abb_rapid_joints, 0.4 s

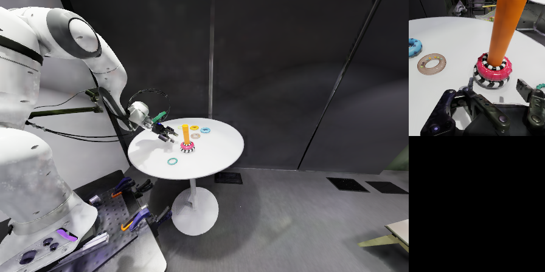R joints 29 28 8 -123 -79 117 -31, 544 166 81, 55 -65 -53, -77 -64 -1, 75. Camera 192 -485 498, 61 63 -49, 72 -70 -1
MoveAbsJ [28.6,28.1,7.7,-123.3,-79.1,117.5,-31.2], vmax, fine, tool0;
g_MoveTo 74.7;

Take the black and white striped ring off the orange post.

MoveAbsJ [29.1,25.1,7.7,-126.3,-79.9,115.9,-30.9], vmax, fine, tool0;
g_MoveTo 73.6;
